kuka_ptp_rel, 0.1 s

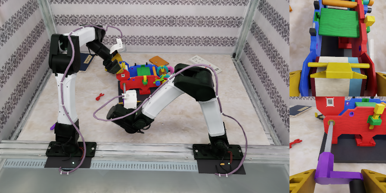R joints 85 112 57 2 69 50, 191 71 86, 95 13 -29, 14 -99 1, 53. L joints -10 113 98 -65 44 67, 386 125 154, 1 -69 -72, -99 -13 11, 82. Camera -534 -14 820, 73 2 -69, 2 -100 0

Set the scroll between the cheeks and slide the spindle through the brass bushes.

R: GRIP(11.7)
L: PTP_REL {A1 -0.08, A2 -0.83, A3 -1.46, A4 1.27, A5 -0.04, A6 -0.07}
L: GRIP(41.7)
